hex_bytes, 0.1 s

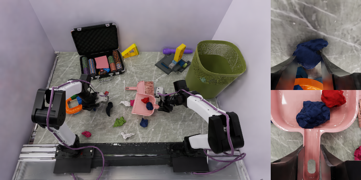R 163 871 416, -71 69 15, 21 1 98, 26. L -254 929 445, 26 96 1, 8 -1 -100, 40. Camera 947, 2 85 52, 100 -3 0

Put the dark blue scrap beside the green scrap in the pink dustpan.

800800800800800800FFF80C7FD7D0800800800FFF
